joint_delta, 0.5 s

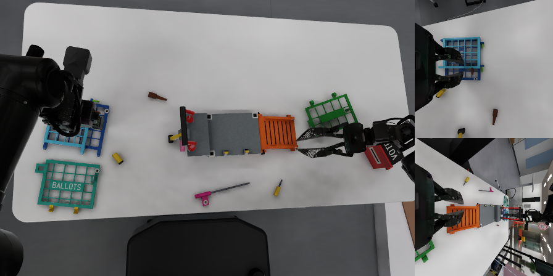R joints -53 -53 92 -57 -48 -35 61, 406 -218 59, -4 85 -53, 100 5 0, 22. L joints -70 44 -78 -58 93 74 15, 467 364 21, 1 -1 -100, -15 -99 1, 27. Camera 300 194 843, 15 -18 -97, -3 -98 18

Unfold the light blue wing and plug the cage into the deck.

R500500500500500500500501 L498494498508496506496473
